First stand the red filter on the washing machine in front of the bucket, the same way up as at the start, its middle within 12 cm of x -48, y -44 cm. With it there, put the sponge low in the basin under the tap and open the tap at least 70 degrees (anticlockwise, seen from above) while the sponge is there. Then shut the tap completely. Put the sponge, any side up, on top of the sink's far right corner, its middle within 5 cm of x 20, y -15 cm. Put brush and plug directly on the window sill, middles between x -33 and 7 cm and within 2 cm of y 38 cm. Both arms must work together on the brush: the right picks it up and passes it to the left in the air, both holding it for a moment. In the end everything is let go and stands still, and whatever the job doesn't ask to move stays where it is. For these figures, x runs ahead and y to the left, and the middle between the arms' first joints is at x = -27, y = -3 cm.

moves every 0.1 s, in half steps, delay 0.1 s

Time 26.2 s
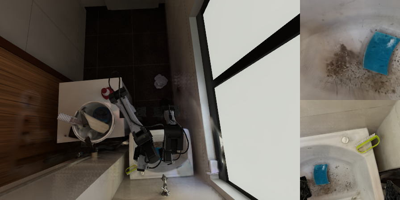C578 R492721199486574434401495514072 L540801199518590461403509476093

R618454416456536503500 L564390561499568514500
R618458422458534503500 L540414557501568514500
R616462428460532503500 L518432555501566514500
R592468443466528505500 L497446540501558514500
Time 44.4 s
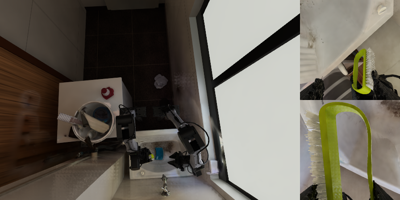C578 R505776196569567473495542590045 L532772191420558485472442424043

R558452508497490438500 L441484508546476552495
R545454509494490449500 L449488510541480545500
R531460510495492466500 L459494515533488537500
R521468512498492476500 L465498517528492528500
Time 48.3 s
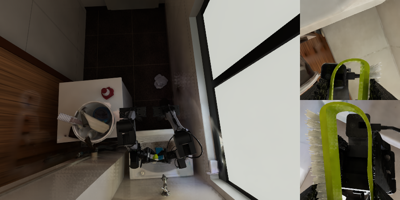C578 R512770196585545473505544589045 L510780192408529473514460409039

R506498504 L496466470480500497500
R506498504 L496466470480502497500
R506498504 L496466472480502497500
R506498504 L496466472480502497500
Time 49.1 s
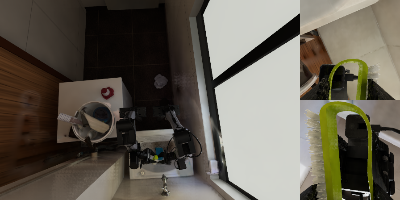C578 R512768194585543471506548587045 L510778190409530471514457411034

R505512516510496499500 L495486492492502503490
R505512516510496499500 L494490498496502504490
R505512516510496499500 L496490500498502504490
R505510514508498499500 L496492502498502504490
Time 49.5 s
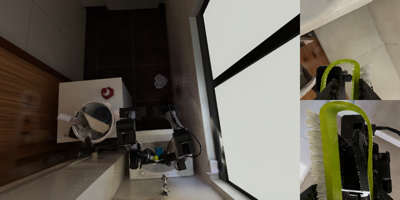C578 R512768194586543471506548588045 L510777188410530470513453413018

R503508512508498499500 L496492502500502504492
R503508510 L496494502500502504494
R504508506 L496494502500502504495
R502508504 L496494502500502504495
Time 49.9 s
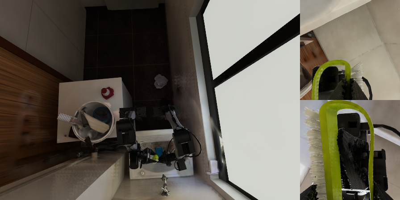C578 R512768195586543473505546589045 L510777188410530470513453413004

R502508504 L496496502
R502508506 L496496502
R502508506 L498496502
R502508506 L496496502
R502508504 L496496502500502504505
R502508506 L498496502
R502508506 L498496502
R502508504 L498496502
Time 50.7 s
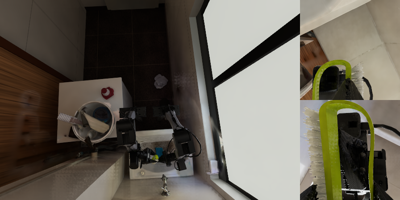C578 R512768195586543473505547588045 L510777188409530470513453413001

R502508504 L498496502500502504538
R502508504 L498496502500502504538
R502510506 L498494502500502504522
R493508491498506504500 L508510501502496496500
R485506481494508506500 L515512493504496496500
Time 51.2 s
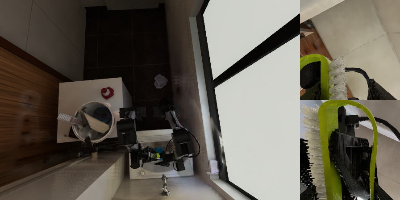C578 R514769198588542478502542591045 L506774189407524473512452413038

R487506483496508506500 L507510488504500500500
R487506483496508506500 L501506488506504504500
R487508485498508506500 L499508488506504506500
R487512491502508506500 L498512494505504508500
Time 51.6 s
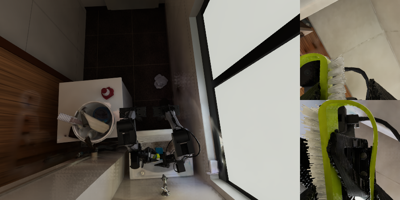C578 R514768197588541477502546589044 L506772187406524474512451413038

R488514497504506506500 L498514500507504509500
R490514499506506504500 L500514502505504508500
R492512499506504504500 L502514502506502506500
R494512502506504504500 L502514502506500506500
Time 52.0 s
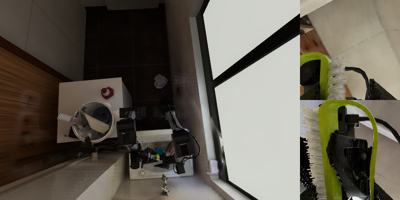C578 R514768196588541475503547588044 L506772186405522476511452413038

R494510502506504502500 L504514502506500506500
R496510504506502502500 L504514502506500506495
R496508504 L504514500506500504495
R498504504 L504510500504498500490
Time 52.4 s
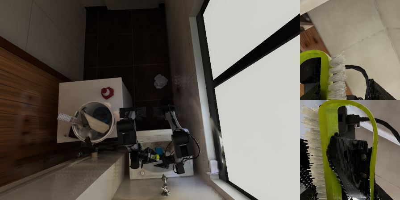C578 R513769196587543474504546589044 L505773187405520477511453412036

L502506496500498498490
L504504496498498498490
R502500504 L504502494498498498490
R502502506 L504502494498498498490
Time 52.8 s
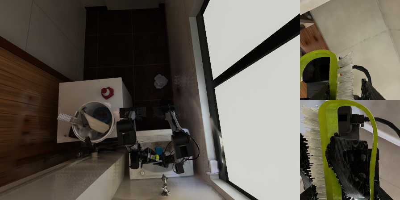C578 R513769195586543474504546589044 L505774187404519478511455411023

R501502508 L504502494498498498490
R501502510 L504502494496498498491
R501502510 L504502494496498498495
R501502510 L504502496496498498492
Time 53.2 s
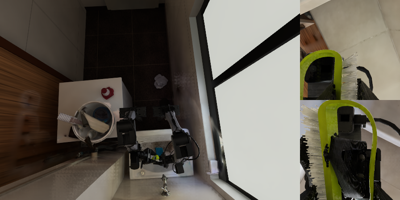C578 R513769195586543473504547588044 L504774187404519478511456411017

R501502510 L504502496496498498495
R501502510 L504502496496498498495
R501502510 L504502496496498498495
R501502510506500496500 L504502496496498498505
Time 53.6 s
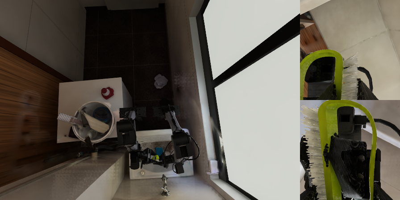C578 R513769195586543473503548588044 L504774187404519478511456411017

R503502510506500496500 L504502496
R503502510506500496500 L504502496
R503500510506500496500 L504502496
R503500510506500496500 L504502496
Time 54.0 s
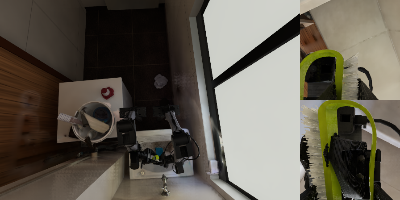C578 R513769195586543473503548588044 L504774187404519478512456411017

R503500510504500496528 L504502496
R503500508504500496528 L504500496494500496500
R504496506502498496515 L504502500
R502492496 L504502504
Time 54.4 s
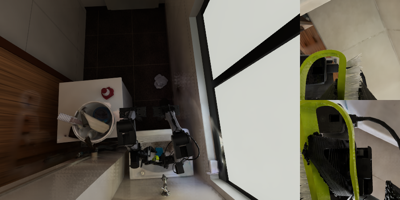C578 R513770197586544474504544589072 L505774186405519477511453412015

R496490498 L506502504504500498505
R488486501 L508500505506498500500
R478482502 L512500505506498500500
R470476504 L514498503
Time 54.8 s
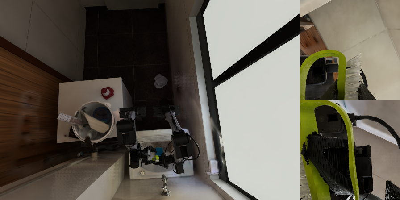C578 R512770197587543475504543590072 L505774187404519478511452413015

R459472507494498502500 L520496503
R455468509492498503500 L528494502
R459472509485490511500 L534492501
R472468500471478518500 L527498518510502501500
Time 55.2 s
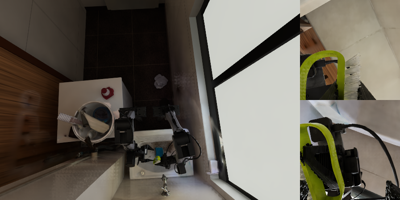C578 R505772202585547478506533594072 L509772184405519474512448415014

R485472487449460532507 L517506541518506499500
R490480471436448545507 L520510554520508499500
R488494469430442555508 L532504577515512483500
R490506473429438561505 L543494597510518467500
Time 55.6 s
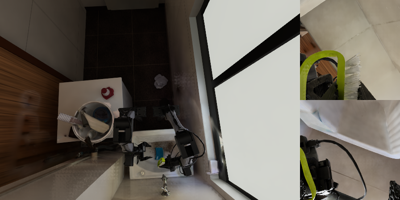C578 R502774206580558488488536592080 L517769183406520472512443419014

R494514475431434563507 L545482618504526446500
R492516469431432565505 L545462624495532433500
R495520456431432565507 L545448630489538425500
R500524446429434565505 L544456638494538423500
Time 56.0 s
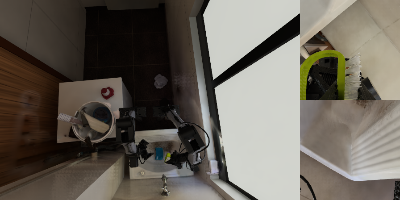C578 R501782211563578500450540577088 L528764192413540472494434425014

R521542435431434563500 L546472644500538424500
R540558425431434563500 L547482646502536424500
R567582411431436561500 L549482646502536424500
R588592392427438559500 L552480644502536424500
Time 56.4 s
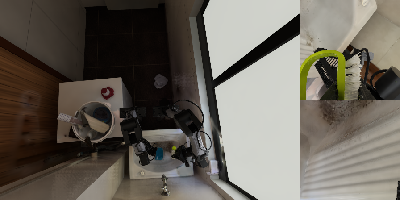C578 R505796217529595506414524544092 L540753206435570470455433441014

R603596375424440553500 L554478642502536424500
R614598366422442546500 L554480640501536426500
R601602355429454533500 L554482640503534426500
R585608352438464522500 L554484638503534426500
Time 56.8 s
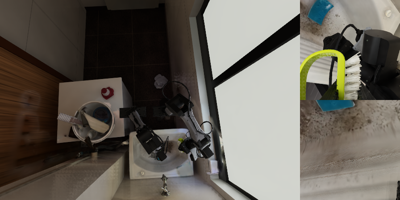C578 R515816214503600497401504515092 L551744218460584464429447454014

R563592356449478506500 L559488631501534426500
R550576361456486497500 L565492621501536426500
R547546375461488491500 L576500608501536428500
R547530379463490489500 L585508595501536428500
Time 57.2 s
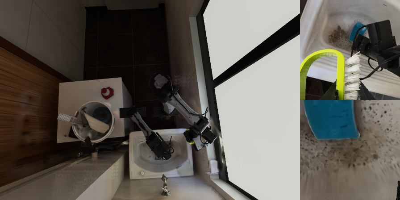C578 R519837206493599488400494505092 L563736232492588454410474466014

R546504393465490487500 L599516575499538428500
R545488407467490488500 L608516556495540425500
R544476415469492490500 L600514535493538433500
R544474417471492490500 L585510520492538441500
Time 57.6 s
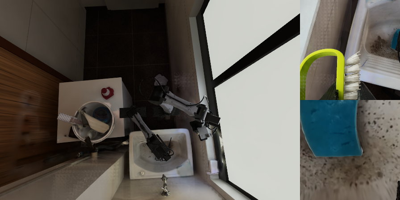C578 R519843202494599486400494504092 L581736245518583448403505475014

R544474419471492490500 L564510507493534453500
R542476421471492490500 L550514502495528464500
R535478432475494490500 L524518498500522478500
R528482448479496490500 L506518496503516488500
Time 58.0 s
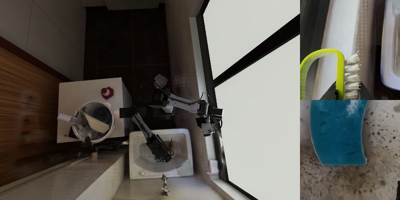C578 R521841198495598481400495502092 L593735247531573440405528485014

R521488463484498493500 L494520496504510496500
R516490475490498495500 L490524499506506502500
R511492485494500496500 L488528501506504504500
R507496492 L486528503508504507500
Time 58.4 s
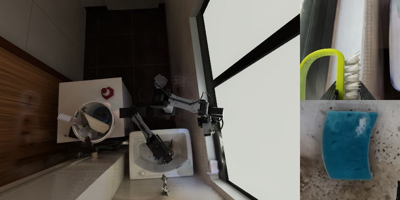C578 R524840193498597474400498501092 L594734246533571437406533488014

R502498500 L488526503506502506500
R500498502 L492518501506500504500
L494512502504500504500
L498506504
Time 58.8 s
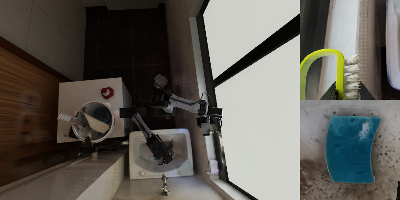C578 R524840192498596473400499501092 L593736247531572438406531490014

L498504504
L498504504
L498502504
hold
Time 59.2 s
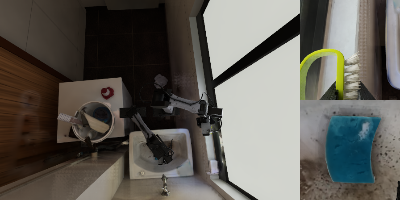C578 R524840192498596473400499501092 L593737247531572438406531490014

hold
hold
hold
hold
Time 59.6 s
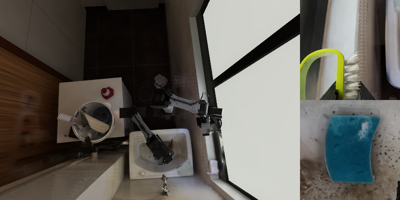C578 R524840192498596473400498501092 L593737247530573439405531490014

hold
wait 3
R502524498500500496500 L510514499500500504500
R500550496500500494500 L518530499499500508500
R501578492501500490500 L524542500499500512500
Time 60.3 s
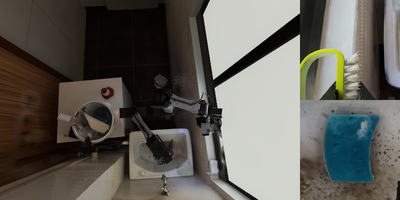C578 R524840192498596473400499501092 L593738247529574439405529490014

R498602494503500490500 L526540498499500508500
R498602500503498492500 L528530498496500502500
R502590496502498494500 L526524498
R511570491500496494500 L522522500494500496500
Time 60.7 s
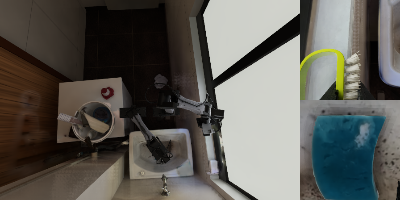C578 R522853191501597474400501503092 L595745247523577440403521490014

R513558487498496494500 L516522497494500496500
R509550493 L516518497494500496500
R502550498 L514516497494500496500
R500548504 L514510497494500496500
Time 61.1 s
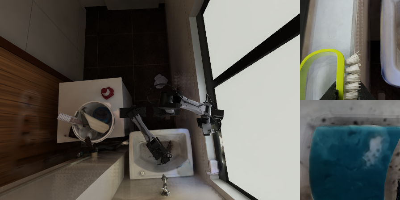C578 R524859187503596473400504504092 L596749247523577441403521490014

R499544508 L512506497494500496500
R497536510 L510502499494502496517
R497530512 L508502499494500496517
R497528512504494502495 L506502498496500498511
